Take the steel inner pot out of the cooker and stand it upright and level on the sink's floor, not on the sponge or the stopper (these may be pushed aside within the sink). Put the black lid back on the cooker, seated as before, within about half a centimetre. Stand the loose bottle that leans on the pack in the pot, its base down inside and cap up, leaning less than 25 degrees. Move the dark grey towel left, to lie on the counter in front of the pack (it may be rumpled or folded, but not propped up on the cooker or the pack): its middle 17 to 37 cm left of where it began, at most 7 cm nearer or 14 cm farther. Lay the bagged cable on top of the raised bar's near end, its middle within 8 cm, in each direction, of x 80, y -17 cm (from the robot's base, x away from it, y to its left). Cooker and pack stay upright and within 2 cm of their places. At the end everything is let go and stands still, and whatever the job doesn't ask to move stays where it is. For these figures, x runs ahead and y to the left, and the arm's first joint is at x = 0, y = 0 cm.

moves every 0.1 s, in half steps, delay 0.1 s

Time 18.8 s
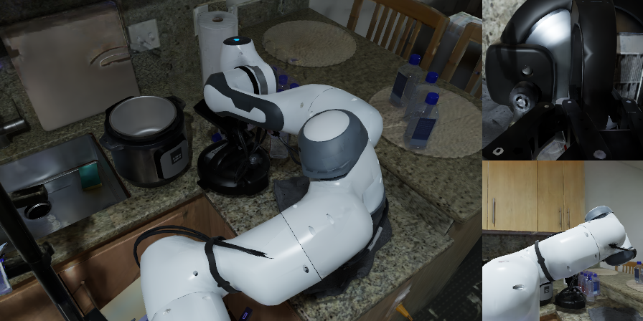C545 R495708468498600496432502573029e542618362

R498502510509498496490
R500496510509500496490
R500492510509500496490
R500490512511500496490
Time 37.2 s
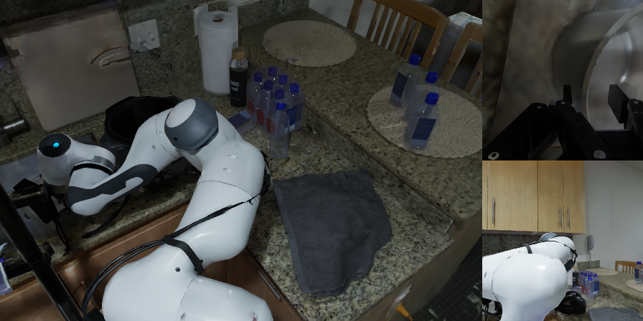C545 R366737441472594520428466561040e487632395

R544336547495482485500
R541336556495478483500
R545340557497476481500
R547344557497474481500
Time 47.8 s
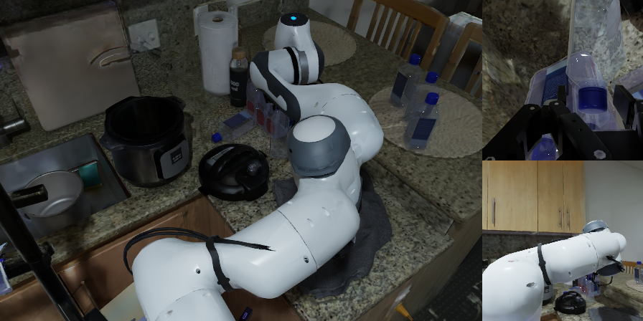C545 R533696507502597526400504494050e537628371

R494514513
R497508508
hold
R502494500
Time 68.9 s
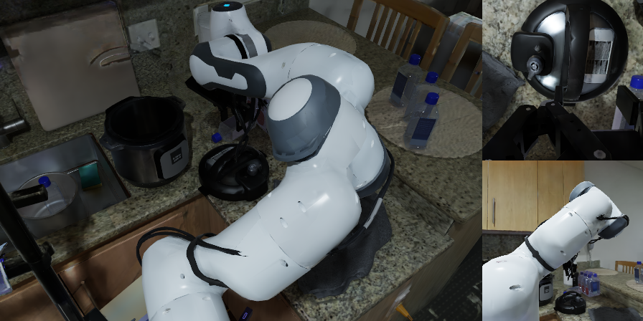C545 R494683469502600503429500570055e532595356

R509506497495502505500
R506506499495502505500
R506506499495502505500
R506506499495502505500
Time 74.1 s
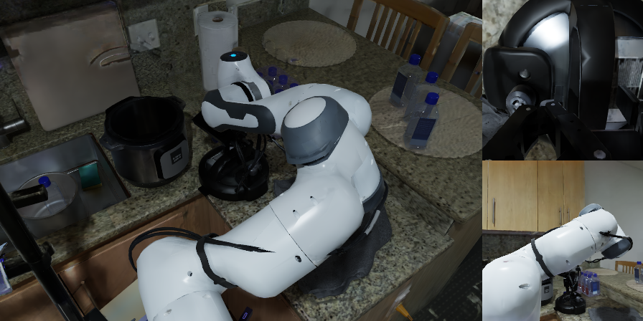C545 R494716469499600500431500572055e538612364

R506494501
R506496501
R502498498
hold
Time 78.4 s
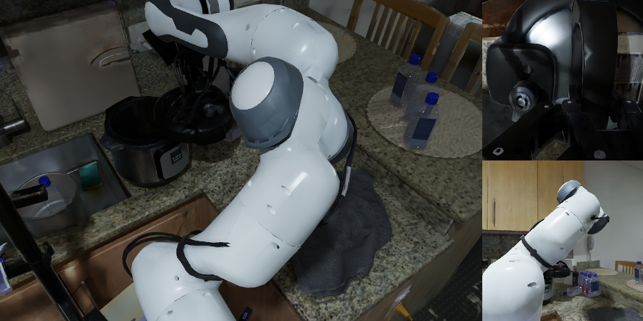C545 R467659473497600500450499587029e519590363

R435458523501532494490
R450458519501526494490
R444460518501528494490
R442460520501530494490
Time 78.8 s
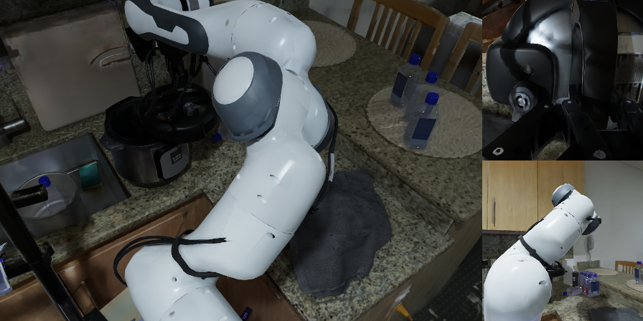C545 R456658475497600500462499592029e513591368

R433460522499534494490
R447462521499526494490
R442462520499528494490
R442462520499528496490
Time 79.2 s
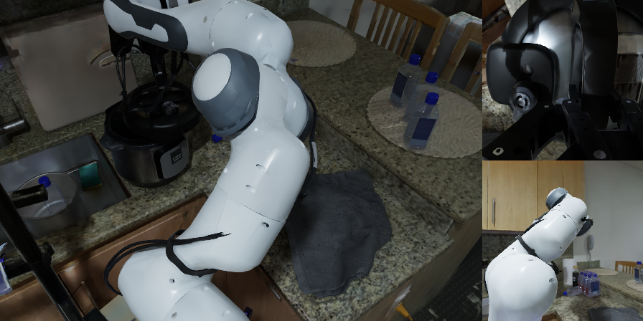C545 R443658477498600500475499597029e504592373

R442462520499530496490
R446464517499526496490
R457476515498522498490
R470486511498518498490
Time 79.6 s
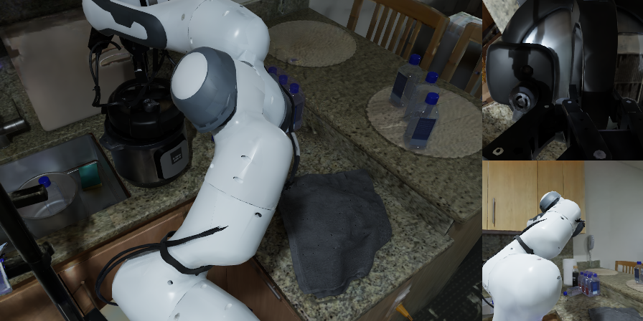C545 R432657479499600501487499599029e497593376

R484494511498516500490
R490498510498514500490
R492498513498512500490
R494494513498508502490
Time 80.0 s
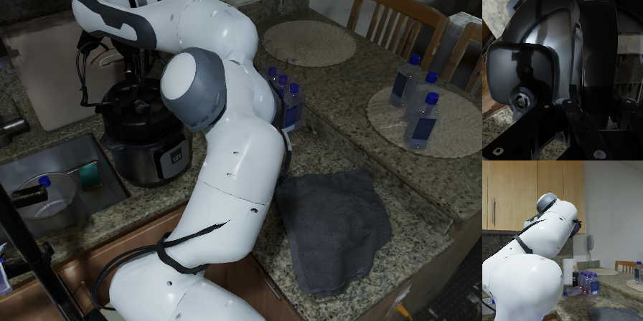C545 R429659479500600501492499600029e494593377

R496496513498506502490
R498498512
R500500512
R500500512
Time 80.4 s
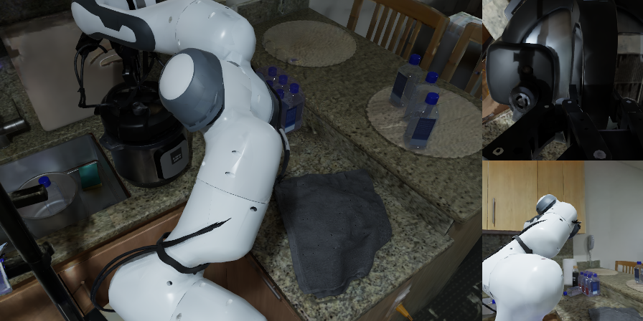C545 R428660479500600500494500600029e493594378

R500496512
R500492512
R502488513
R502486513
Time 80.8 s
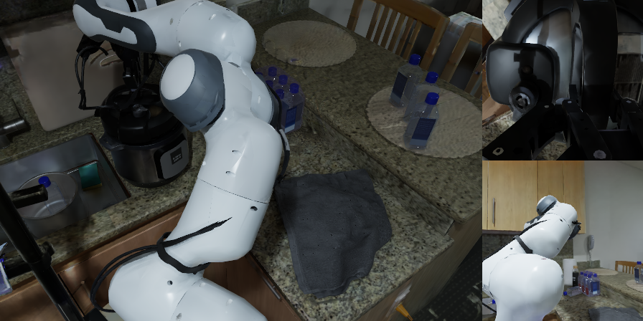C545 R428662479500600499494501600029e493595379

R502484513
R502484513
R502486511
R503490509
R504496503
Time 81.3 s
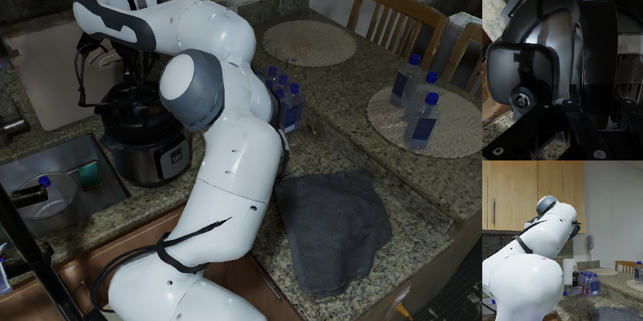C545 R428660481499600500495500600029e493595379

hold
R504502499
hold
hold
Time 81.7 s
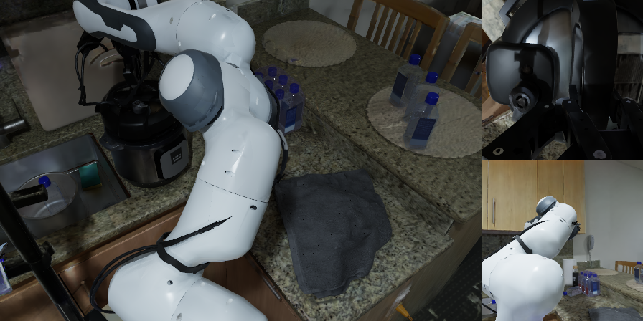C545 R428660481500600500495500600029e493595379

hold
R498498498
hold
hold
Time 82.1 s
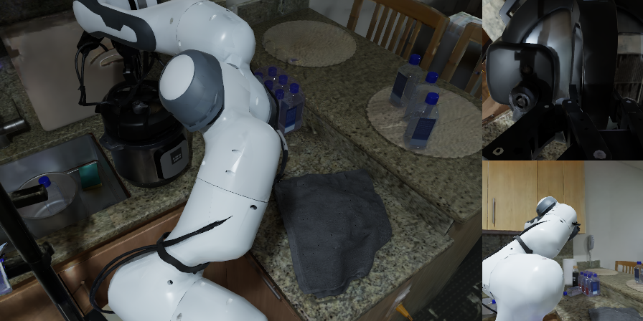C545 R428660481500600499495501600029e493596379

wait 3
R502504498
R504506499500502500490
R505514497
R507520497502504500490
R505526497
R503532496
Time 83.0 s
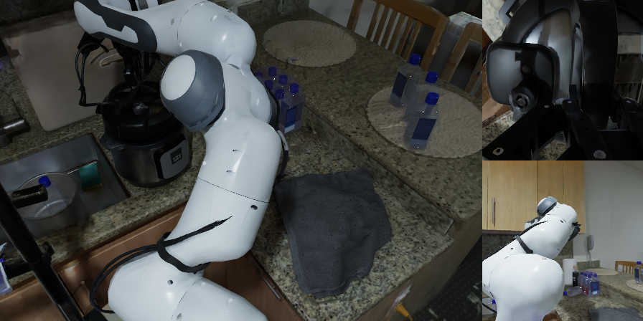C545 R429662481500600499497501600029e493596380

R498526500
R496524499
R496522501
R498522502
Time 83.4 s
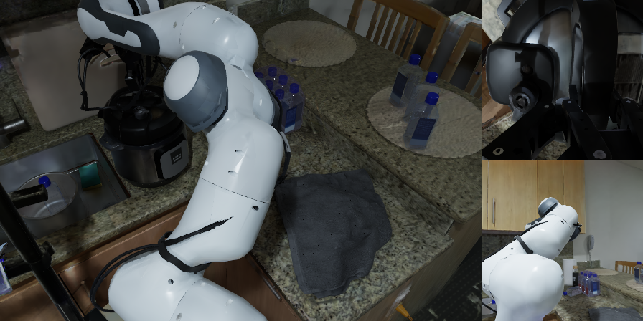C545 R429665480500600498497502600029e494597380

R498522502
R498524502
R498522502
R500518502
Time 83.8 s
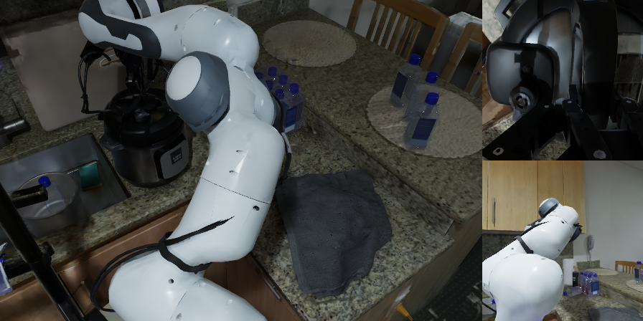C545 R429667480500600498497502600029e495597380

R500514502
R500510502
R500508502
R500506502
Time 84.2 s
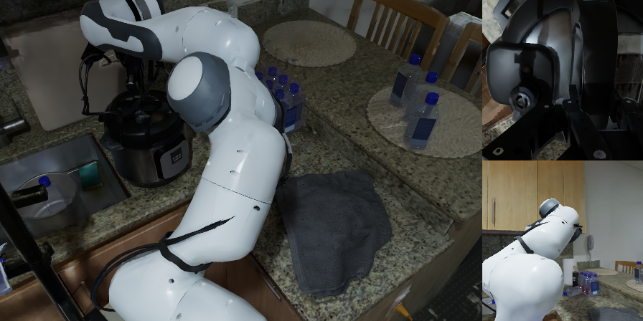C545 R429668480500600499497501600029e495598380

R502506500
R502504500
R502504500
R502504498
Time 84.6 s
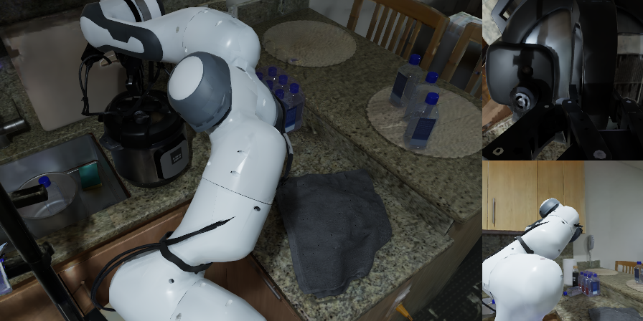C545 R428668480499600500497500600029e496598380

R504504499
R504506501
R504506501
R504506501
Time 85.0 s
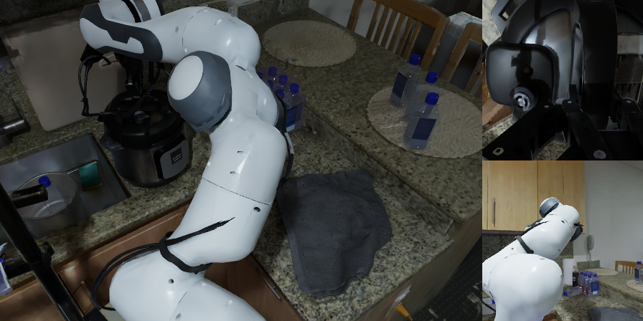C545 R428668480499600501497499600029e496597380

R504506501
R502504498
R502504498
R501502496
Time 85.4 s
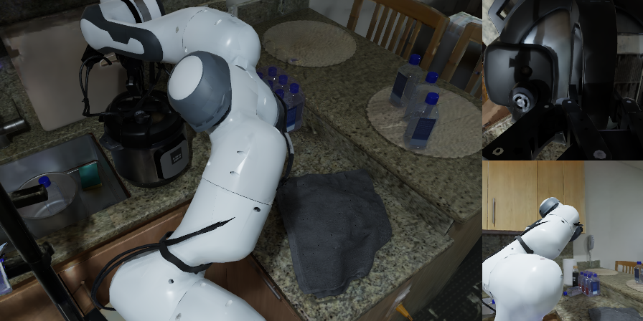C545 R429669481499600501497499600030e496597380

R501502496
R501502496
R501502496
R501502496
R501502496
R501502496
R501502496
R501502496
R501502496
R500502498498500500526
R500502500500500500526
R500502500500500500526
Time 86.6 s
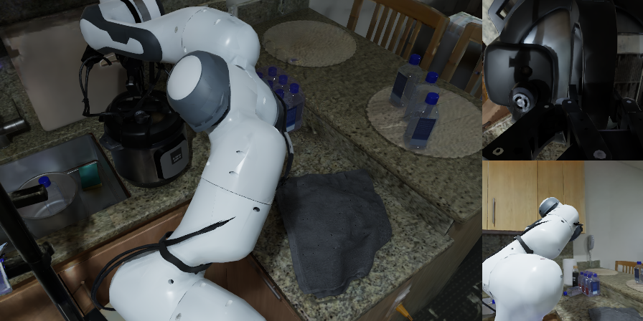C545 R429669481500600501497499600033e496597379

R498498500500500500519
R494482501502500502514
R492470501502500502506
R490438500502500502511
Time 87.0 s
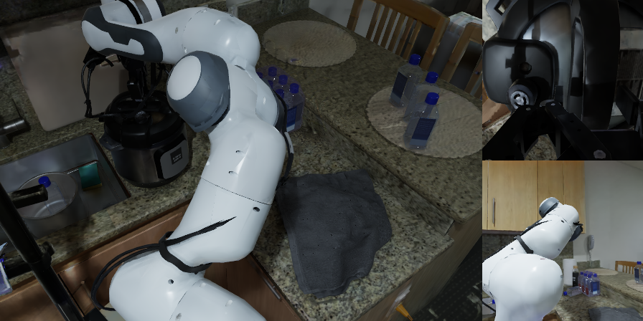C545 R430670481501600501498499600057e495596379

R492412501500500502508
R492396501500498502512
R490394500500498502506
R489416502499500504507
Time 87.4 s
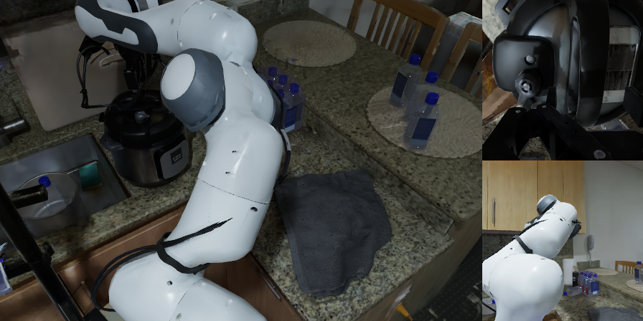C545 R430658481502600501497499600073e493594378

R491440503
R493466503
R493484503
R493492503
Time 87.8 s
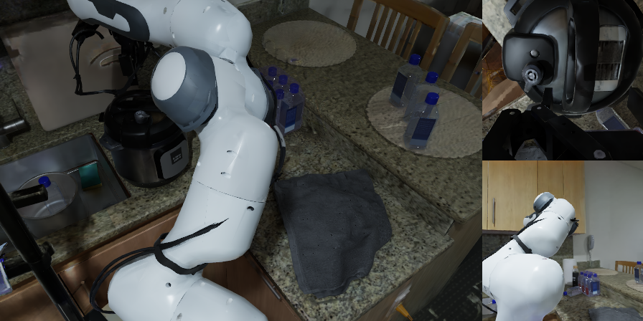C545 R430651480502600502498498600075e491592377

R493494503
R493496503
R493496503
R491496503
R491498503
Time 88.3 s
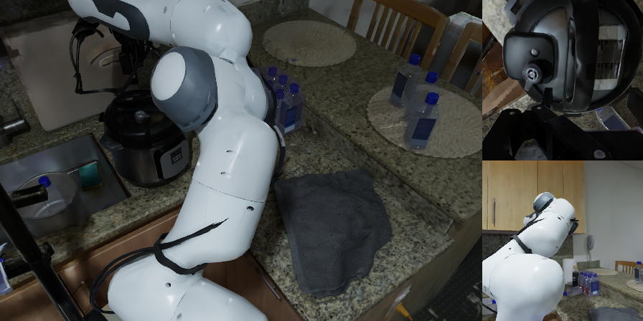C545 R430650480502600502498498600075e491592377

R493502503
R495504503
R497506504
R500504502
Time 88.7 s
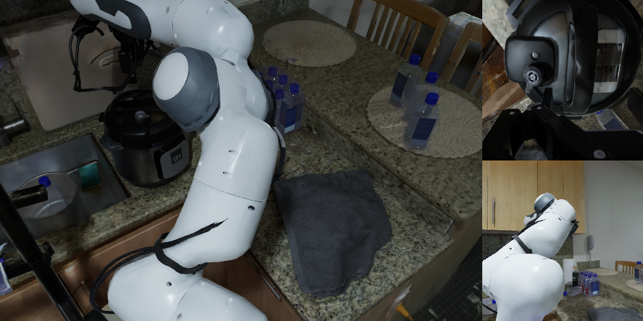C545 R429650481499600500498500600075e491593378

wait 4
R504498501
R504498501
R504498501
R504498501
R504498501
R504498501
hold
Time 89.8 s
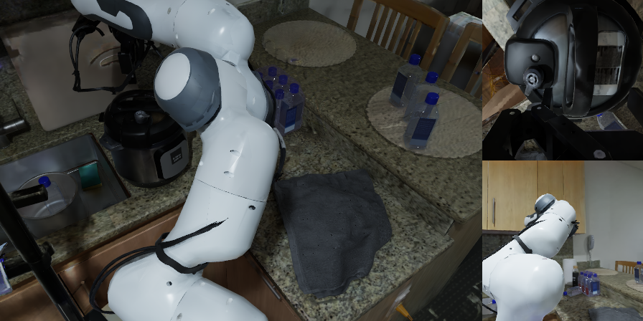C545 R428650481499600500498500600075e491594378

hold
R504500501e501496496
R510502500500498498500e505496497
R522506502498496498500e509496496
R536512502498492500500e513498494
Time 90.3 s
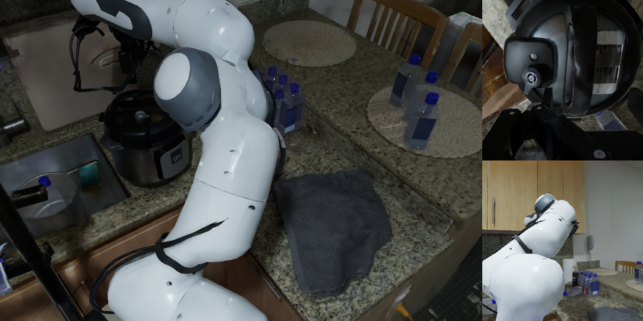C545 R429650481499600500497499600075e492593378

R552518505496490499500e521498494
R568524504494486501500e528496493
R581532502491484503500e532496492
R588538498489482504500e537496488
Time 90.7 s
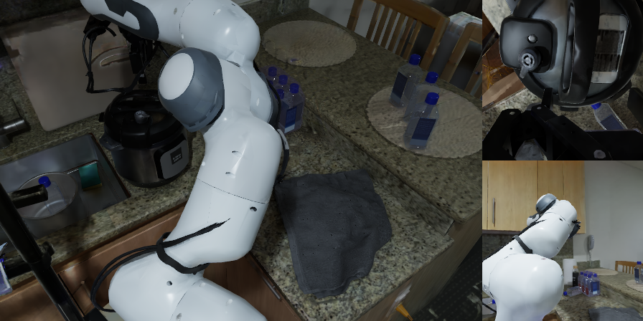C545 R438652483501600499491501600075e494594378

R595542493487480506500e541496487
R602544488486478508500e544494484
R611546484486476510500e546492480
R618548479486476512500e549492476
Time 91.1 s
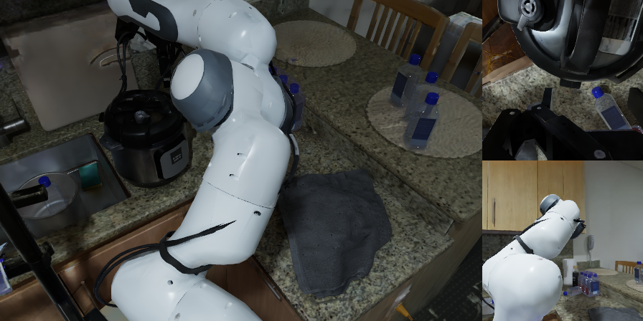C545 R451657483500600495482505598075e499594377

R627550474486474512500e552490473
R632550469485472514500e552488469
R637550464487472516500e553488467
R640550456489472518500e554486461
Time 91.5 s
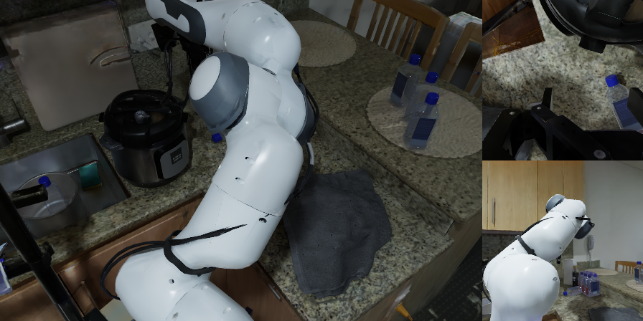C545 R472664482497599487469511594075e507595374

R643548449490472521500e555484457
R646548443492470523500e553484453
R648548437493470525500e554482451
R647550431495470526500e552484448
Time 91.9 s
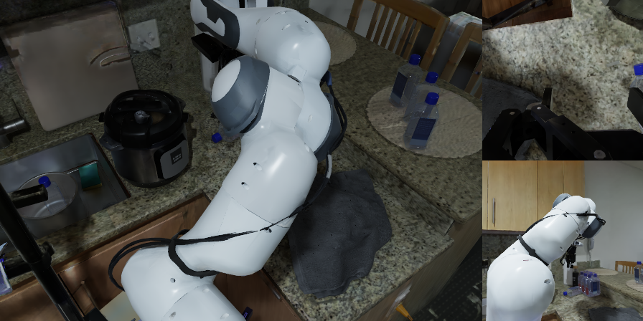C545 R499671475489597479452513587075e516595369

R646550425499472528500e550482446
R643548418501472531500e549482442
R640546412504474531500e548482440
R637546407508474532500e544480437
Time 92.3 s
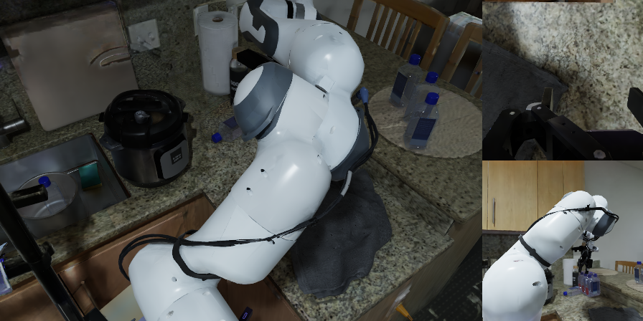C545 R520677465481595475440509580075e524595363

R632544402512476533500e542480435
R626542397514478533500e539480432
R619540394519480532500e535480431
R613538390521480532500e531480430
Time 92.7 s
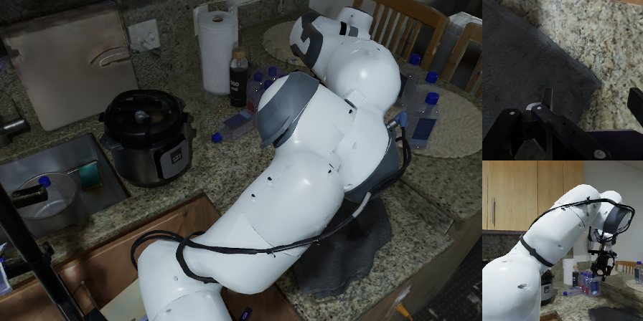C545 R543684450469592475430496571075e532595355

R606538389525482531500e527480430
R598536386527484529500e523480431
R592534387530486528500e521480431
R584530385532486526500e517480430
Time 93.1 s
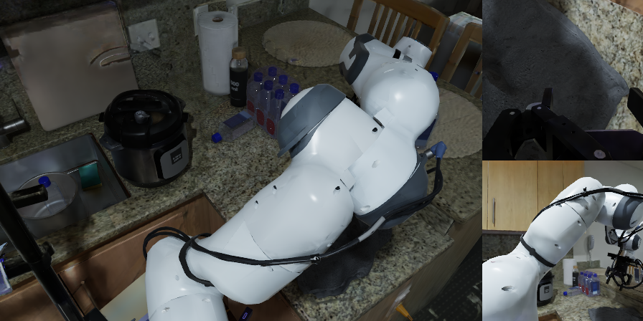C545 R563689433457588480425477562075e538594345

R578528386533488522500e513480431
R571526389535490521500e510480433
R564526392536492517500e506480436
R555524396536494515500e503480438
